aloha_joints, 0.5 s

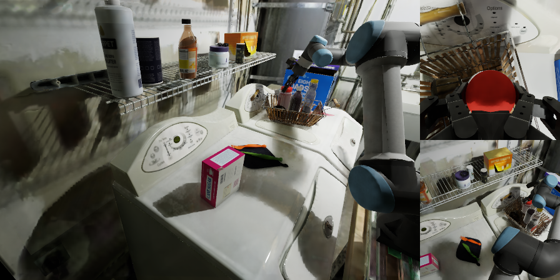R joints -238 -50 63 -115 -72 -56, 599 -567 156, 36 0 -93, 0 -100 0, 61. Camera 275 679 498, 48 -71 -51, -81 -59 5
[-4.157, -0.875, 1.107, -2.002, -1.256, -0.981, 0.72]

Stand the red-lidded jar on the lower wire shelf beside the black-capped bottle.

[-4.136, -0.941, 1.009, -1.877, -1.280, -1.082, 0.25]
